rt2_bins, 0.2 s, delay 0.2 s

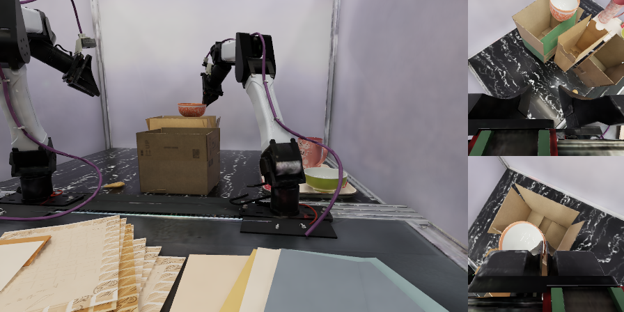R 508 -9 245, 61 55 -56, 56 -81 -18, 5. L 266 308 285, 67 -57 -48, -65 -76 1, 60. Camera -557 -257 250, 97 12 -20, 12 -99 0

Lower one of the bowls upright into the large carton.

0 129 134 127 129 127 129 255 128 128 128 128 128 128 75
